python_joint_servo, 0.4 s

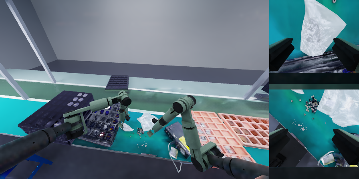R joints 128 -100 -92 -111 11 129 -6, 467 -143 168, 23 19 -96, 60 -80 -1, 75. L joints 24 99 -32 -52 -54 90 54, 602 75 64, -1 0 -100, -88 47 1, 73. Torso joints 675. Base. Camera 101 4 780, 82 -2 -57, -2 -100 1
right.servo_j([2.240, -1.740, -1.613, -1.937, 0.197, 2.250, -0.108])
right.gripper.move(0.075)
left.servo_j([0.426, 1.722, -0.555, -0.902, -0.937, 1.570, 0.937])
left.gripper.move(0.073)
torso.move(0.675)
base.move(0.000, 0.000, 0.000)

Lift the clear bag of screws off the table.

left.servo_j([0.465, 1.755, -0.522, -0.791, -0.919, 1.465, 0.995])
left.gripper.move(0.075)
